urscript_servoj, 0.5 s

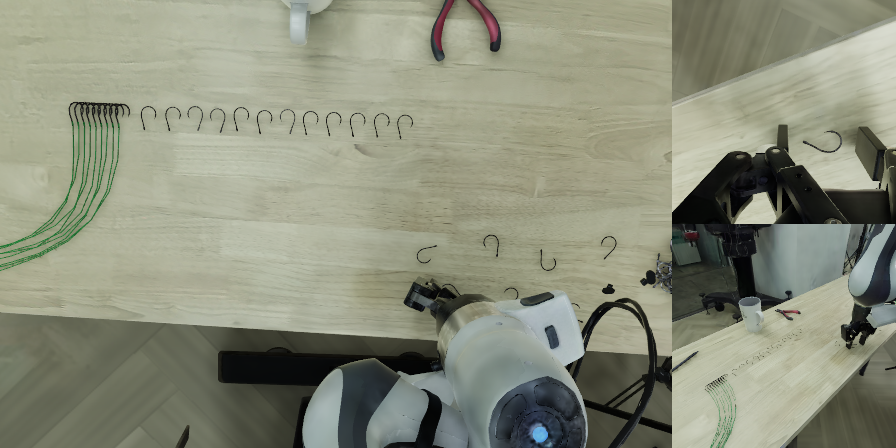R joints -11 35 -4 -137 16 172 -5, 443 -141 13, -1 0 -100, 42 91 0, 54. Camera 645 -10 751, -15 2 -99, 1 -100 -2
servoj([-0.1866, 0.6086, -0.0732, -2.3974, 0.2793, 3.0067, -0.0870])
rq_move(100)

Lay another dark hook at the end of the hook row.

servoj([-0.1884, 0.6155, -0.0719, -2.3856, 0.2763, 3.0037, -0.0873])
rq_move(99)
